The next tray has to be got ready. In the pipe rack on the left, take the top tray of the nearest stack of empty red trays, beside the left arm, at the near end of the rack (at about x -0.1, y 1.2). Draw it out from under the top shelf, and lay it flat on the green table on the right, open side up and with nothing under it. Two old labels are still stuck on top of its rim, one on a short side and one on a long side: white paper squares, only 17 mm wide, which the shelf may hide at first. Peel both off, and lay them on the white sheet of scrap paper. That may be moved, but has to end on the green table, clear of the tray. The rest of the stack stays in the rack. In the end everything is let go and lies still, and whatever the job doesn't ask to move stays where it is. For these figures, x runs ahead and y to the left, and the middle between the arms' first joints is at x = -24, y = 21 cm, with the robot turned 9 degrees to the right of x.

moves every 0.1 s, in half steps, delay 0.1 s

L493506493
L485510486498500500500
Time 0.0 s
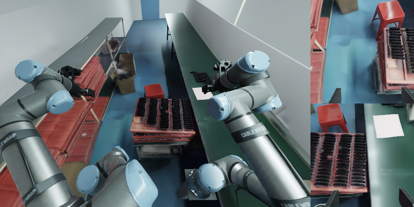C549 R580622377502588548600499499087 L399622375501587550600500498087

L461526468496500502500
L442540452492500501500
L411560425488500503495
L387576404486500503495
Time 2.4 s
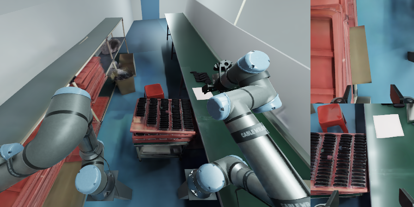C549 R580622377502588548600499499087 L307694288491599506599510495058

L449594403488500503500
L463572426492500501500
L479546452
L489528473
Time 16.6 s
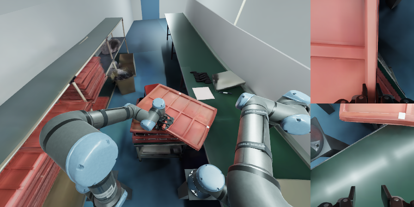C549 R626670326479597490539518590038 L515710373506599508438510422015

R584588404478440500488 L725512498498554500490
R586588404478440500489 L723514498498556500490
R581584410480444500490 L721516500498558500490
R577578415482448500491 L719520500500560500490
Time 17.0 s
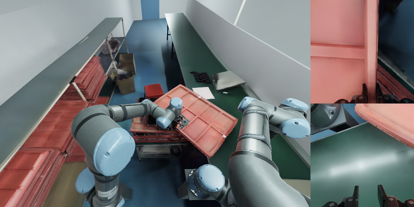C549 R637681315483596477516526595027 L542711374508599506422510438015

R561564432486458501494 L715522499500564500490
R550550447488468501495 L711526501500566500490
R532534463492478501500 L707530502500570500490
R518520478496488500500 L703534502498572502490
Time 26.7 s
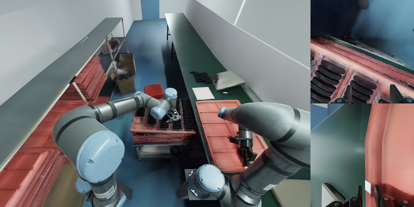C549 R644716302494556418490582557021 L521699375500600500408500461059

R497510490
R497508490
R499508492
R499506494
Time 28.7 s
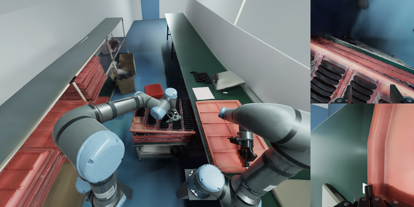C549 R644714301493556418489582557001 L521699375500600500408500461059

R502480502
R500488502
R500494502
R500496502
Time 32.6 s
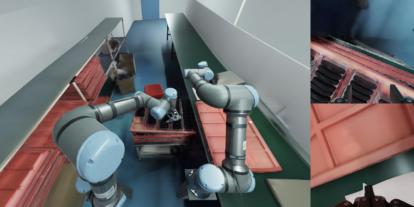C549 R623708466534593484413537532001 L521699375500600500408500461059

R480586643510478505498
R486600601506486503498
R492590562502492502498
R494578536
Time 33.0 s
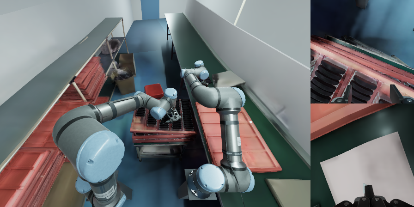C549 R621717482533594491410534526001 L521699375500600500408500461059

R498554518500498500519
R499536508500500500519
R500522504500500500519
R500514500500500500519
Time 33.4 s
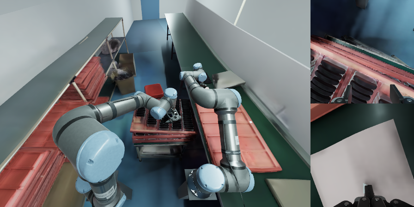C549 R620723485533594491409534525012 L521699375500600500408500461059

R500510500500500500508
R500508498
R500508498
R500506498
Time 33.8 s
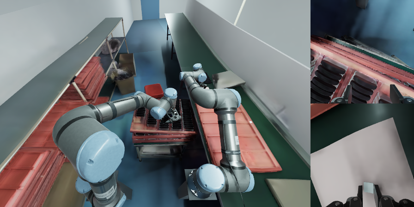C549 R620723485533594491409534525020 L521699375500600500408500461059

hold
hold
hold
hold
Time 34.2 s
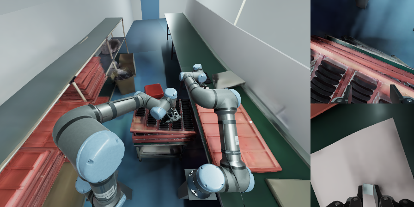C549 R620724485533594491409534525020 L521699375500600500408500461059

hold
R502486498
R502476498
R509444491500498500500
R514410485
R539384456502494498500
R562370426502492498500
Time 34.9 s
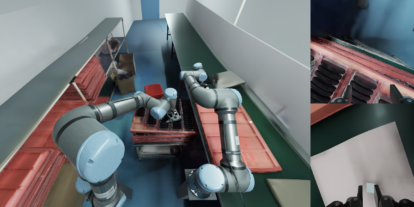C549 R621718483533594491409534524020 L521699375500600500408500461059

R592394384502488496500
R615420353502486496500
R629448330504486496500
R639466317505486494500
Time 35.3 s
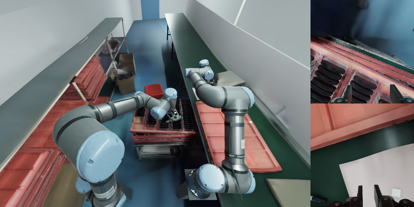C549 R632706469534594493409535520020 L521699375500600500408500461059

R643478311505486494500
R646484307505486494500
R648486306505486494500
R648488306502486496500
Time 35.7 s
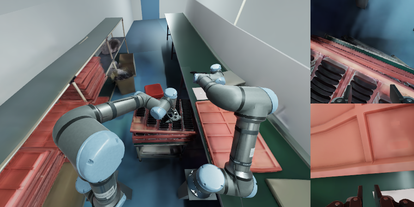C549 R650704447537593497408537515020 L521699375500600500408500461059

R648488306502486496500
R648488306502484496500
R646492307504484496500
R643494309504486496500
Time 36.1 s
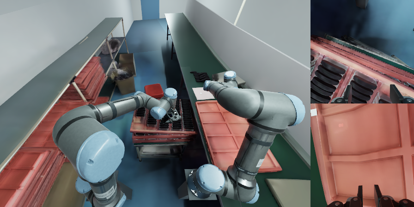C549 R668703424538593500408538510020 L521699375500600500408500461059

R639506315504486496500
R634516322503488494500
R618530343502490496500
R604542362502490496500
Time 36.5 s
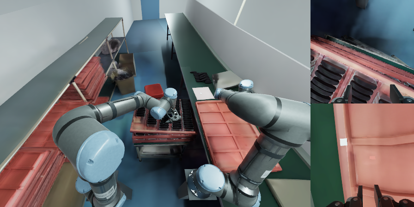C549 R684705402539592503408539506020 L521699375500600500408500461059

R579540395502494496500
R558536421502494498500
R535526449
R521518470
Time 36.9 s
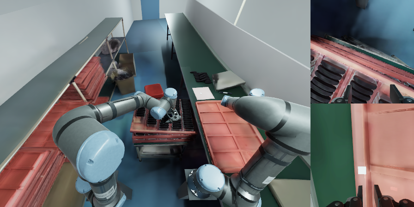C549 R693710390540591505408540503020 L521699375500600500408500461059

R512510485
R505504492
R502502496
hold
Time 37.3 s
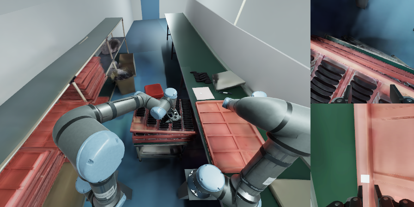C549 R694711388540591506408540503020 L521699375500600500408500461059

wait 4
R500500500500502496500
R502502500501502494500
R502506502500502484500
R504510502500502476500
R504516502500502464500
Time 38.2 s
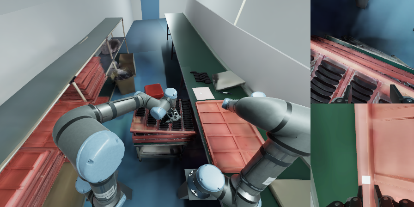C549 R695711388544590505410544503020 L521699375500600500408500461059

R506522503499502454500
R506526501500504444500
R506528501500504438500
R506528501500504436500
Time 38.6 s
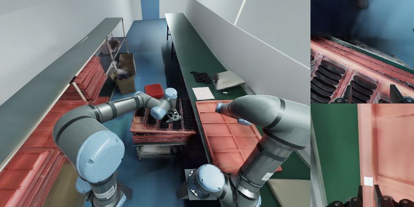C549 R696714388561579505421561504020 L521699375500600500408500461059

R506526501500504436500
R504522500500504442500
R502520498499504450500
R500516498500502462500
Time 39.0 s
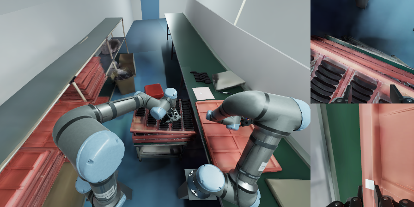C549 R697717388579561504439579505020 L521699375500600500408500461059

R500512498499502472500
R500508500500502482500
R500504500499500488500
R500502500501500494500
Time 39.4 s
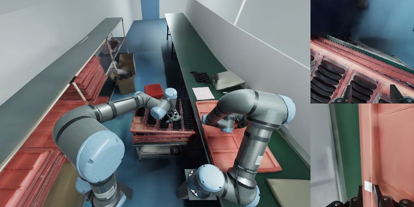C549 R697719388586551503448586506020 L521699375500600500408500461059

hold
hold
hold
hold
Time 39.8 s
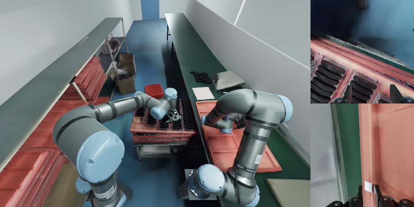C549 R697719388586550503450586506020 L521699375500600500408500461059

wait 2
R502502500
R506506501
R510508501
R512510499
R512508499
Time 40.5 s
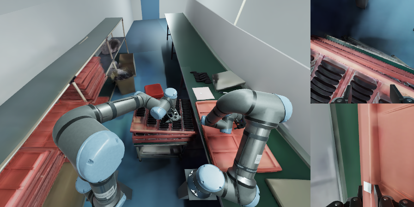C549 R697719388586550503450586505020 L521699375500600500408500461059

R510506499
R508504501
R506502501
R504502500500500500495
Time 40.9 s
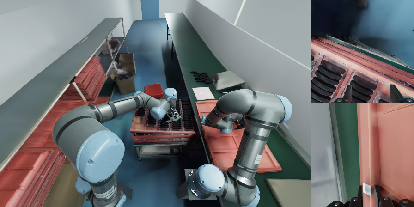C549 R698720388586550503449586505020 L521699375500600500408500461059

R504502500500500500495
R502500500500500500495
hold
R500500500500500500483
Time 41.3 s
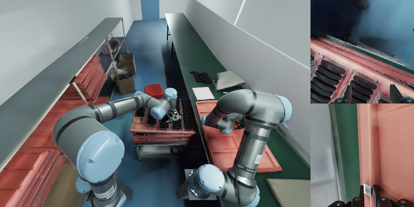C549 R699720388586550503449586505015 L521699375500600500408500461059

R500500500500500500485
R500500500500500500485
R500500500500500500485
R498498500
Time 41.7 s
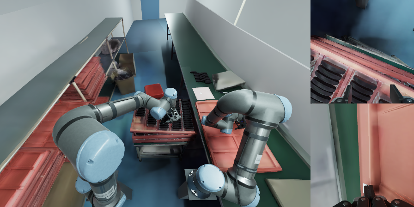C549 R699720388586550503449586505001 L521699375500600500408500461059

R498496500
R492490499
R486484499
R474476499
R466470499
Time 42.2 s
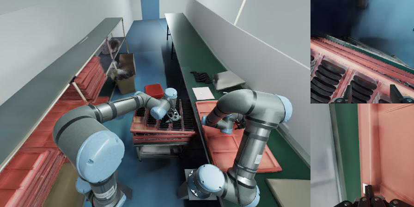C549 R698719388586551503449586505001 L521699375500600500408500461059

R466470499
R470474499
R478480500
R486488501
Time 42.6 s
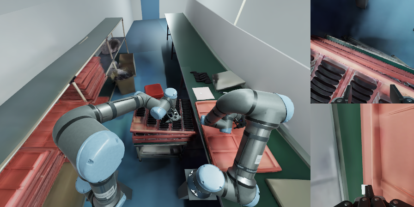C549 R694716388586551503449586505001 L521699375500600500408500461059

R492492501
R496494500
R498496500
hold
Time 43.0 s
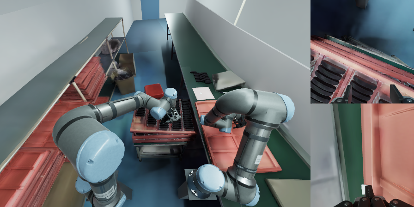C549 R693715388586550503449586505001 L521699375500600500408500461059

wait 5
R495496508
R490492515500500504499
R476480540499500510499
R464468561498500516499
R442460597500500524499
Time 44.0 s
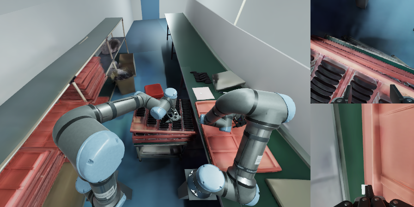C549 R691714390585552503448585505001 L521699375500600500408500461059

R424454623499502530499
R405456651499502534499
R393462670498502538499
R381472683498502540499
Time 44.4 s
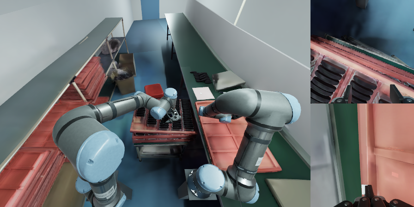C549 R682709406578563502437578505001 L521699375500600500408500461059

R376482693498502540499
R372490696498502542499
R372496698496500542499
R370502700496500542499
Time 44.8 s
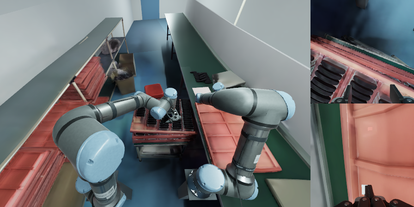C549 R668707430566575501425566505001 L521699375500600500408500461059

R370504700496500542499
R370504700496500542499
R370504700496502542499
R372510696496502542499
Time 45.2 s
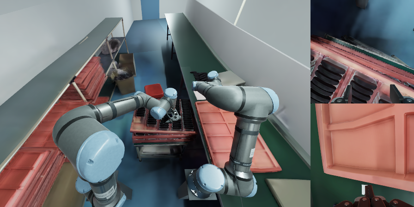C549 R652707454552585500415552504001 L521699375500600500408500461059

R374516695496502540499
R391544670499502534499
R405570645499500526499
R429588608498500518499
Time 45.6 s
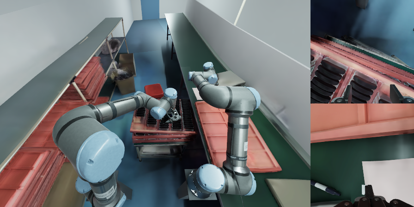C549 R638709477538592499408538504001 L521699375500600500408500461059

R450598575499500510499
R469586547
R481572526
R491550513500500502520
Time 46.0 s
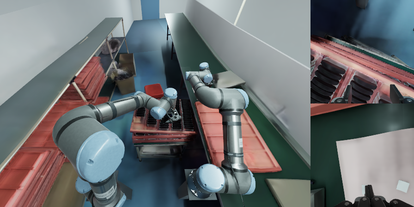C549 R633720485535594499406535504001 L521699375500600500408500461059

R495534508500500502520
R498520504500500500520
R498514502500500500520
R498510502500500500509
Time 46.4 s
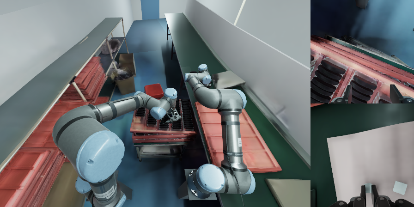C549 R632723486534594499406534504021 L521699375500600500408500461059

R500508500
R500506500
R500506498
hold
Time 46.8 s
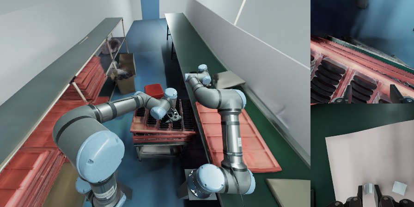C549 R632724486534594499406534504021 L521699375500600500408500461059

hold
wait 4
R498488502
R496478502
R492448499
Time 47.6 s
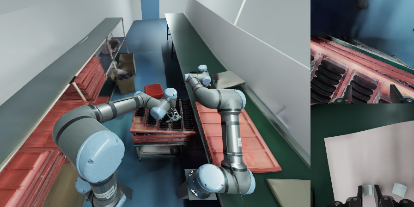C549 R632724486534594498406534504021 L521699375500600500408500461059

R488420501
R485382492502500500521
R483356484500500500521
R486350479500500500534
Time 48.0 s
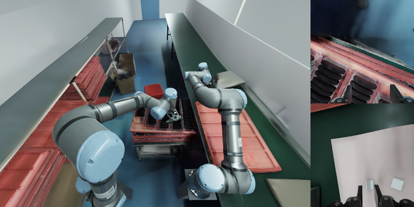C549 R631715485534594498406534504021 L521699375500600500408500461059

R488354477500500500534
R490380479502500500526
R494406483502500500518
R495436489502500500508
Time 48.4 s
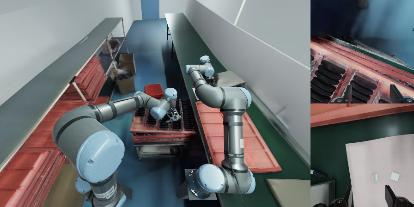C549 R629699482534594498406534504055 L521699375500600500408500461059

R496458496502500500505
R496474498
R498484500
R498488500
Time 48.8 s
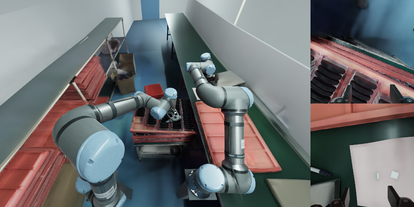C549 R629695482534594498406534504060 L521699375500600500408500461059

R498492502
R498494500
R498496500
hold
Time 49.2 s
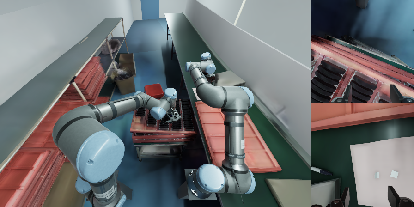C549 R629694482534594499406534504060 L521699375500600500408500461059

hold
hold
hold
hold
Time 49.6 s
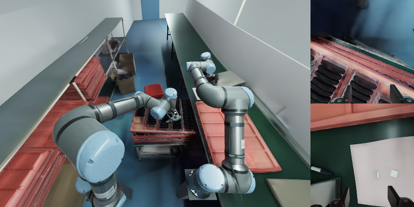C549 R629694482534594499406534504060 L521699375500600500408500461059

hold
hold
hold
hold
